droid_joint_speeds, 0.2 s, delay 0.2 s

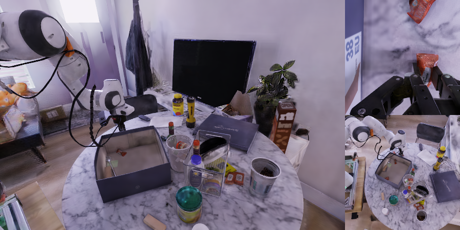R joints 35 49 -5 -97 4 147 53, 565 334 19, 0 -1 -100, 43 90 -1, 22. Camera 140 -434 571, 67 59 -45, 65 -76 -4

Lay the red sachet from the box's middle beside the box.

[-0.01, 0.00, 0.01, 0.00, -0.01, 0.01, 0.01, 1.00]
